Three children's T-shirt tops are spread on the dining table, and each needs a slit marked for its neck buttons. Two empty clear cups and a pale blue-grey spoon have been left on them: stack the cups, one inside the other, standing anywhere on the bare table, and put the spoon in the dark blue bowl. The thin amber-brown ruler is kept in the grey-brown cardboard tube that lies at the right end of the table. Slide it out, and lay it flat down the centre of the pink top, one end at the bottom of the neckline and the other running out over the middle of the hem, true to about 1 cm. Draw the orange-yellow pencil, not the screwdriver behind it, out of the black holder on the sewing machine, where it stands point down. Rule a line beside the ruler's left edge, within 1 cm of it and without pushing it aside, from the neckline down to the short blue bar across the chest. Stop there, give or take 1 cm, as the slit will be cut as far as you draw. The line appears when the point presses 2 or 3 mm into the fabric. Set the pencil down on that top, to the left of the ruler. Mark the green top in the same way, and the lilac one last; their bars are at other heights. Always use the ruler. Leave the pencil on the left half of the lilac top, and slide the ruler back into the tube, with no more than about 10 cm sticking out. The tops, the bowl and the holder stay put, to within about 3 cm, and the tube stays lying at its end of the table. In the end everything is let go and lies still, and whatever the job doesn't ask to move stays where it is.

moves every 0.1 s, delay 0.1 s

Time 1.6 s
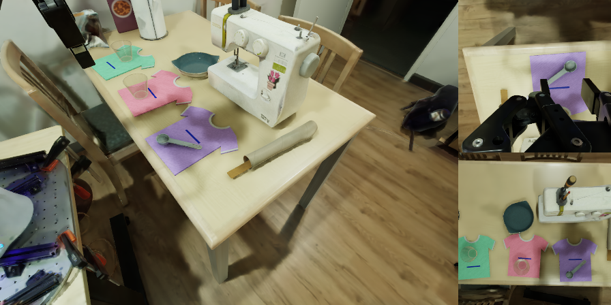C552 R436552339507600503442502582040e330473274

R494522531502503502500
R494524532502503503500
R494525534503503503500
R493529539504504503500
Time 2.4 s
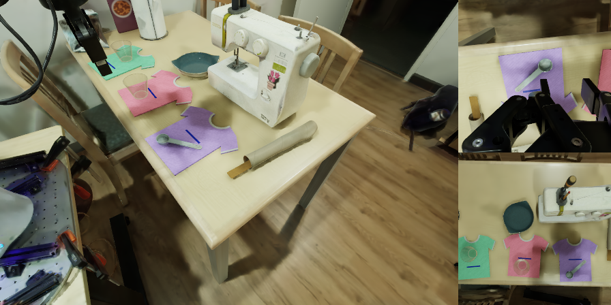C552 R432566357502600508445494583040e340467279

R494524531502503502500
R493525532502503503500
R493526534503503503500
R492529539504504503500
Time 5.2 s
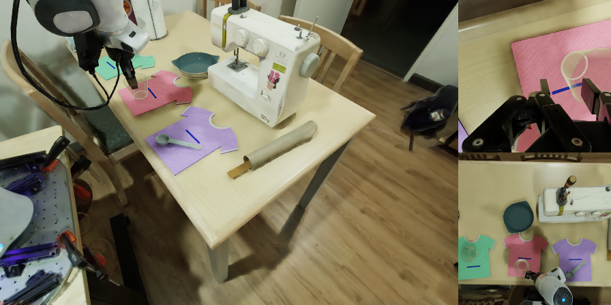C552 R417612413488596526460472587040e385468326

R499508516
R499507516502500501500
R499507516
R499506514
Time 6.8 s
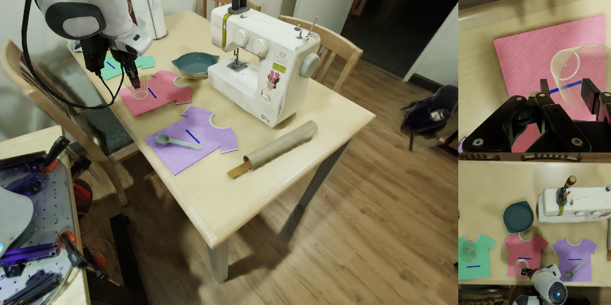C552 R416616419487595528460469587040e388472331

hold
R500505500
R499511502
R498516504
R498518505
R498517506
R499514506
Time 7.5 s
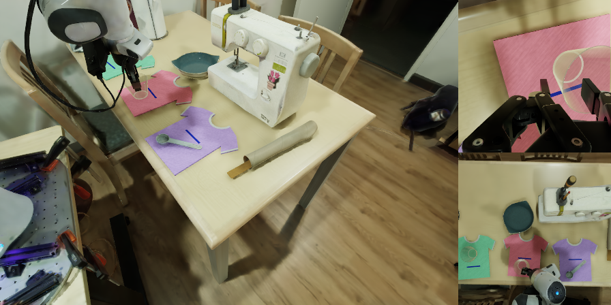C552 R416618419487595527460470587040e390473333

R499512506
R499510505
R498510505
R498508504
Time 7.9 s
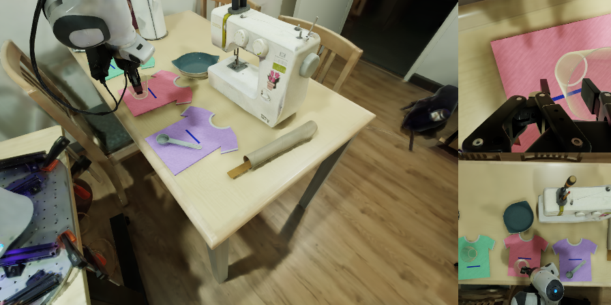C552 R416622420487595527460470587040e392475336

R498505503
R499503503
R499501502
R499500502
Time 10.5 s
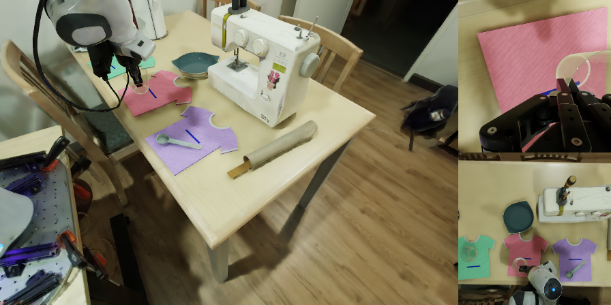C552 R417620425487595529459468585003e392476337

R506489544497502501497
R504497534497502501497
R505503536496502501497
R507505539496502501497
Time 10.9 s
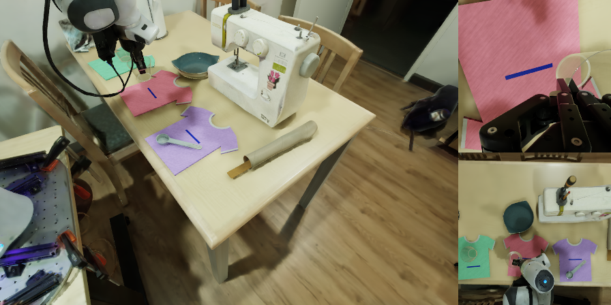C552 R418615436488595529459468585003e391477340

R509504546496502501497
R507503538497502501497
R507503539497502501497
R508503541496502500497
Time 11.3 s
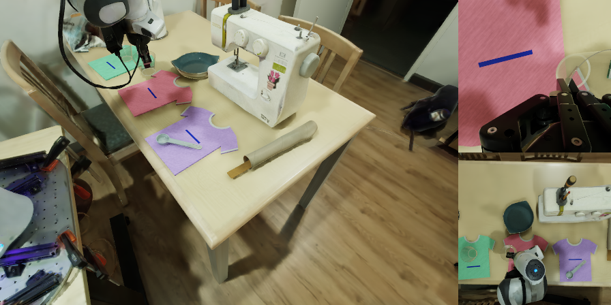C552 R420616447488595529459469586003e393483346

R509502547496502500497
R507502538497502500497
R507503540497502500497
R508503542496501500497
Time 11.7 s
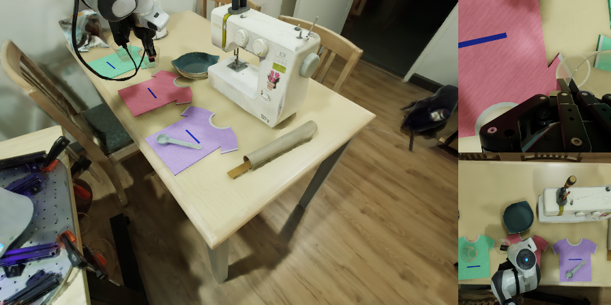C552 R422616459488595528459469586003e394488352

R510502547496501500497
R508502539496502499497
R508502541496502499497
R508503544496502499497
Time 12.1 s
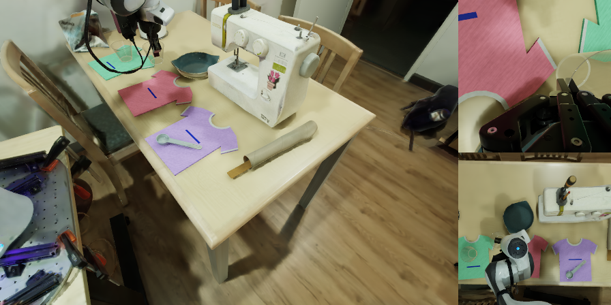C552 R424616469487595527459470586003e395495357

R509502548496502499497
R508501540497502499497
R507505537497501498497
R506508533497501498497
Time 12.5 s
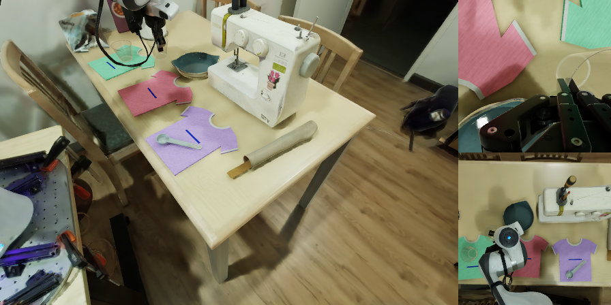C552 R426617481487596527459470586003e395505363

R505509531497501498497
R504507527497502498497
R502509520497502498497
R501509514497502498497
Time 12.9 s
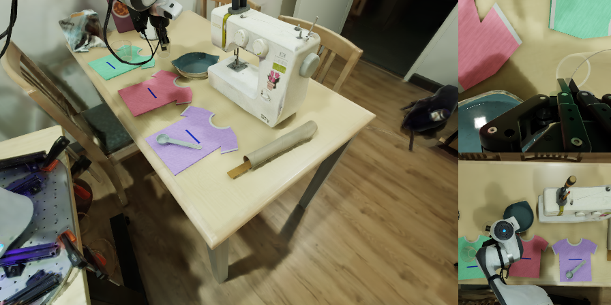C552 R428619488487596526459471586003e396513367

R500509509497501498497
R499508506497501498497
R498507504496501498497
R498507504497501498497
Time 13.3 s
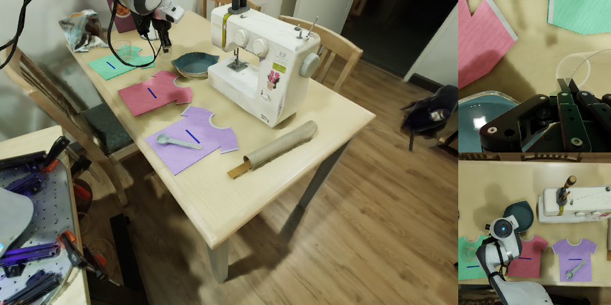C552 R429623490487596527460470587003e397518369

R498506504497501498497
R498503503497501498497
R498500503497501498497
R497498503497501498497
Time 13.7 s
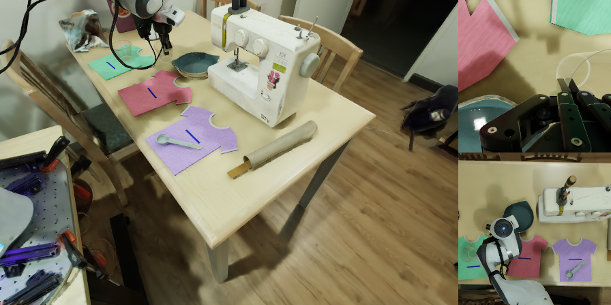C552 R429626490487596526460471587003e397520369

R497498503497501498497
R497498502497501498497
R497498502497501498497
R497498502497501498497
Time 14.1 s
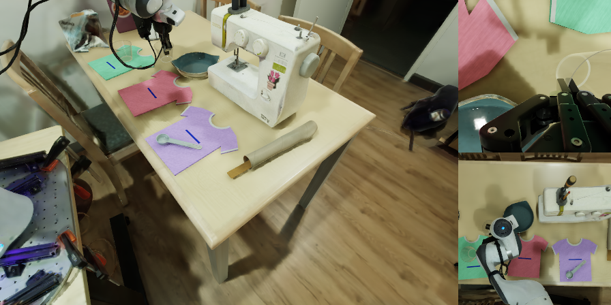C552 R429626491487596526460471587003e397521370

R498498502
hold
hold
R502501499
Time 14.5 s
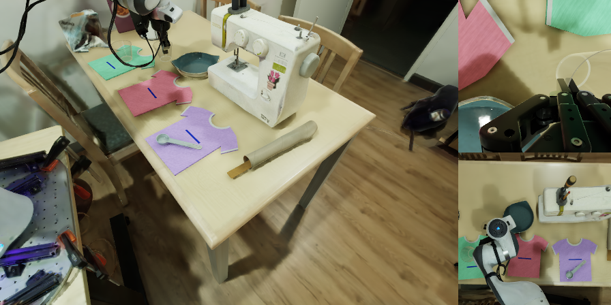C552 R428625491489597524460474588003e395522370

R502501498
hold
hold
hold
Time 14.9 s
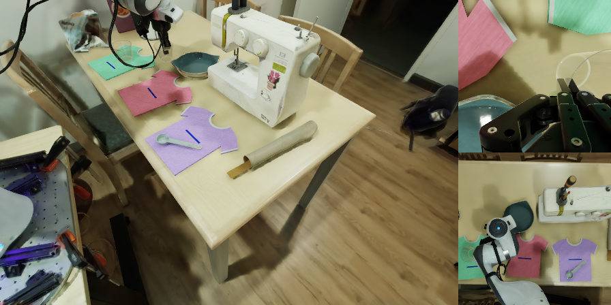C552 R428625491489597523460474588003e395522371

hold
R500499500501500501532
R499499500501500501532
R499499500501500501531
R498499500501500501527
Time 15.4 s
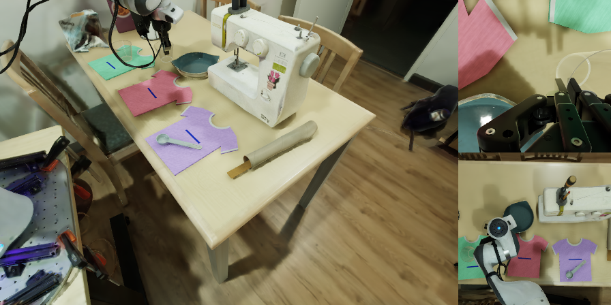C552 R429625491490597523460474588008e395522370

R497499500501499501518
R497499500501499501509
hold
hold
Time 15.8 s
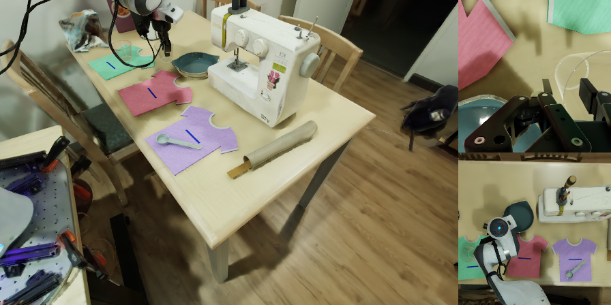C552 R428625491489597524460474588035e395522370

hold
hold
hold
hold
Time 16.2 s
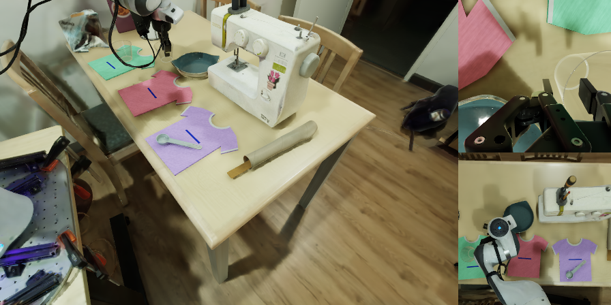C552 R428625491489596524460473588035e396522370

hold
R500490497
R502481495
R498468492
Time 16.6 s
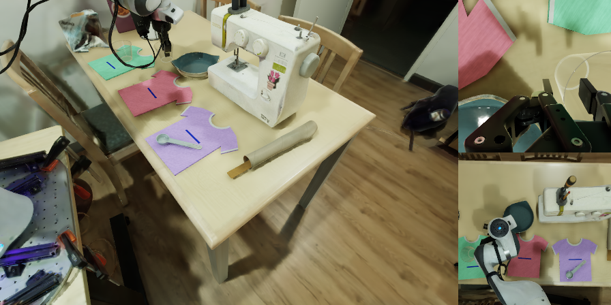C552 R428625491489596524460473587035e395521370

R494459488
R477467488499500501505
R462479488499501501505
R455492490
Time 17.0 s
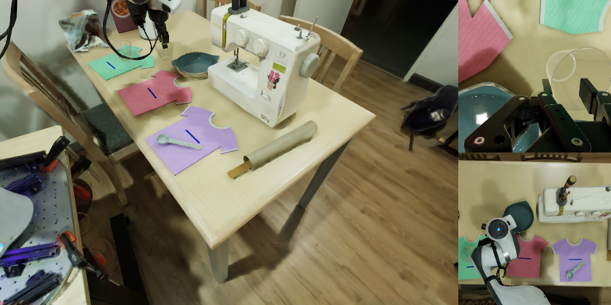C552 R426615490489596525459472587038e394513368

R451500492500502501500
R451503494
R452503494500503501500
R467501495500503500500
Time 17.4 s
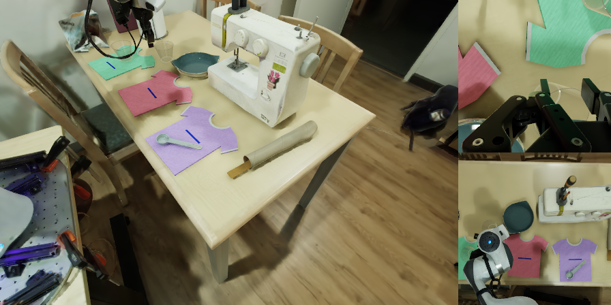C552 R411614489487596526458471586040e389506366

R468500495500504500500
R466500496500504500500
R462500497500504501500
R468499498500504501500
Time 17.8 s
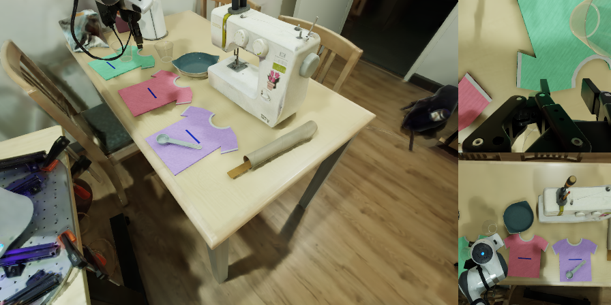C552 R402615488487596526458471586040e386503366

R472499498500504501500
R477499499500504500500
R480499499500503500500
R482499500500503500500
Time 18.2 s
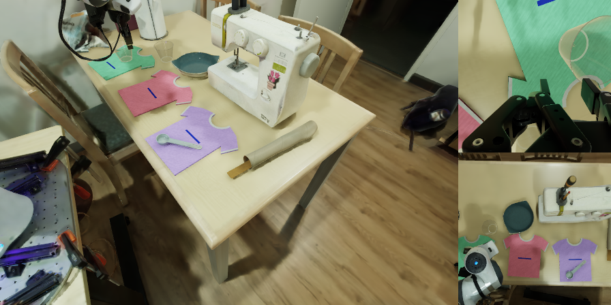C552 R391615487486595527458470586040e382501365

R485499500500503500500
R488499500500504500500
R490499501500504500500
R491499501500504500500
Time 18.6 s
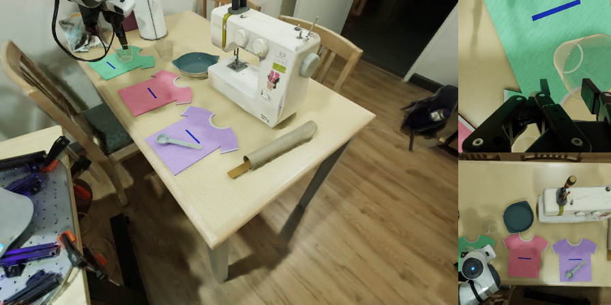C552 R386615487486595527458469585040e380500365

R491499501500503500500
R491499501500503500500
R493499502500503500500
R496499502500504500500
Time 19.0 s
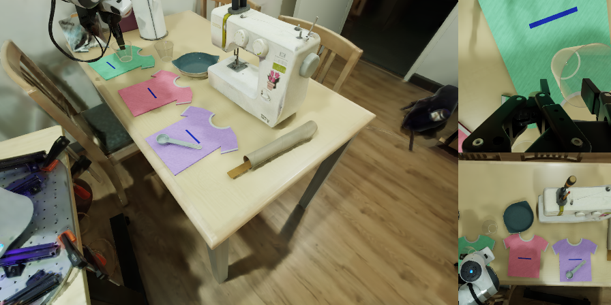C552 R383615487486595528458469585040e379500365

R498498502500504500500
R500498502500504500500
R500498502500503500500
R500499502500503500500
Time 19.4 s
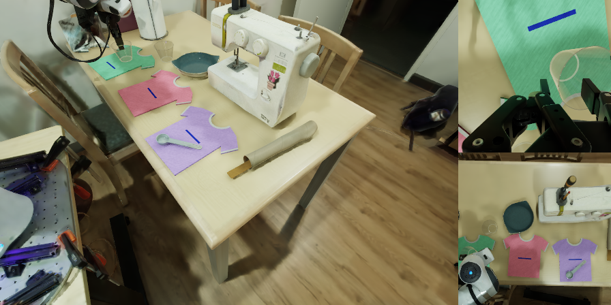C552 R382615487486595528458469585040e378499365

R500499502
hold
hold
R502500501
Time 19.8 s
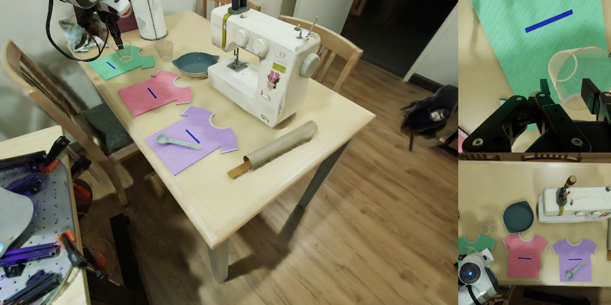C552 R382615487486595528460468586040e378499365

R502500501
hold
hold
hold
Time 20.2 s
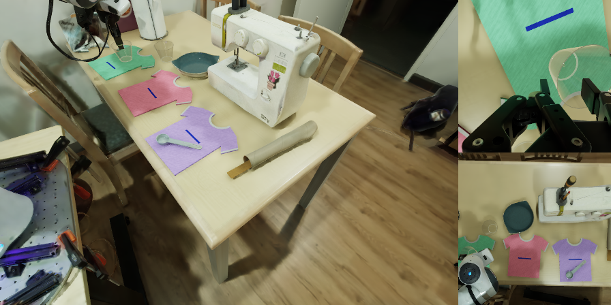C552 R382615487487595528460469586040e378499365

hold
R500506502
R500512504
R500517505
R500520506
R500521507
R500520508
R500518510
